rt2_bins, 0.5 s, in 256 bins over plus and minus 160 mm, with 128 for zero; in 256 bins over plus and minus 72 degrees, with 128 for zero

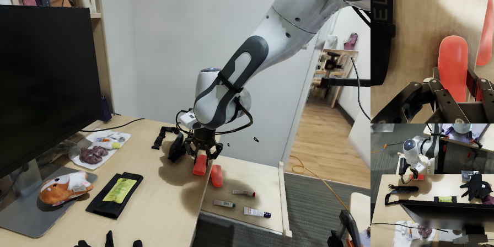R 580 -221 21, 1 -1 -100, -93 -37 0, 38. Camera 266 379 526, 49 -74 -46, -82 -57 5

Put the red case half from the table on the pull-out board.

0 69 49 130 128 128 128 254
